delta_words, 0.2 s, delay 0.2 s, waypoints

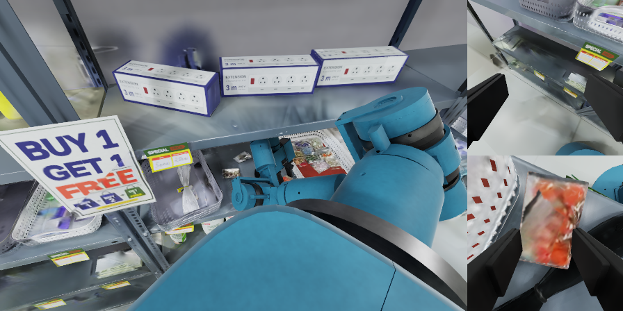R 217 737 579, 37 89 -27, -72 10 -68, 45. L -563 655 37, -59 62 52, 66 0 75, 72. Base. Head -49 46. Camera 772, 0 72 69, 100 0 0

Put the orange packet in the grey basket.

R left 21 up 30 away 2 tipnear 6 ccw 8 tipright 12 close 23 L away 1 tipaway 0 B500500500 E502500
